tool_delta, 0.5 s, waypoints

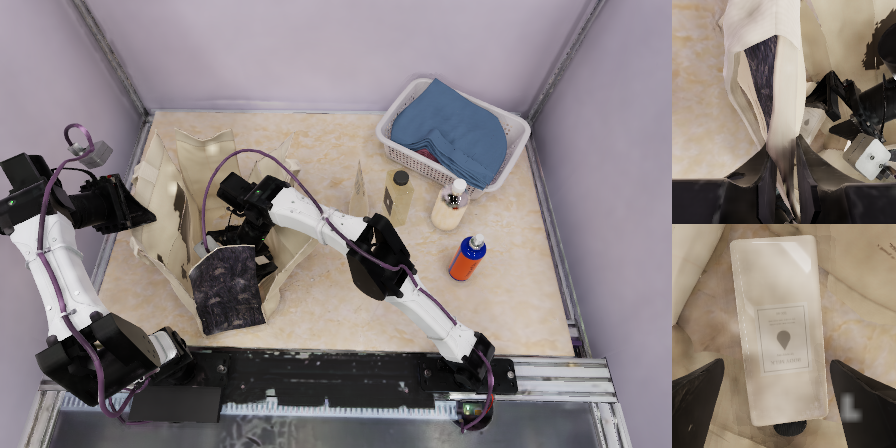R -224 888 377, -51 74 -44, -67 -2 74, 87. L -379 709 413, 39 67 63, 90 -43 -10, 13. Camera 965, -1 88 48, 100 1 0

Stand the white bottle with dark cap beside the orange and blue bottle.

R478502539501498498500 L502497500501500500487
